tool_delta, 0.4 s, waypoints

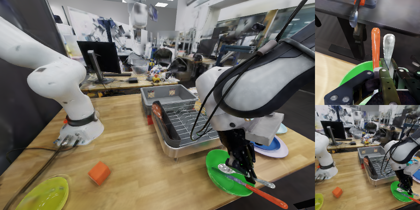R 291 340 132, 40 75 -53, -82 4 -57, 9. Camera 469, 1 55 84, 100 -2 0

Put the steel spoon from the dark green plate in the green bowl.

R482515517498508496491
